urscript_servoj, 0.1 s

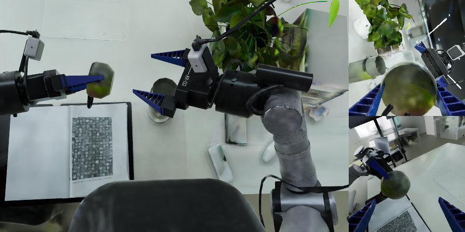R joints -23 -36 0 -123 -89 64 -110, 384 -21 374, 33 92 -21, 89 -38 -25, 103. L joints -17 29 9 -99 110 77 85, 384 83 334, 26 -97 -5, -25 -11 96, 79. Camera 145 -4 933, 25 -13 -96, -4 -99 12
servoj([-0.4072, -0.6240, 0.0078, -2.1459, -1.5583, 1.1206, -1.9171]) # right
rq_move(0) # right
servoj([-0.3054, 0.5102, 0.1598, -1.7249, 1.9239, 1.3385, 1.4920]) # left
rq_move(61) # left

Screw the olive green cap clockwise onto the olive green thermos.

servoj([-0.4072, -0.6240, 0.0078, -2.1451, -1.5583, 1.1206, -1.9171]) # right
servoj([-0.4108, 0.4296, 0.1268, -1.5376, 2.0120, 1.3696, 1.4914]) # left
rq_move(92) # left
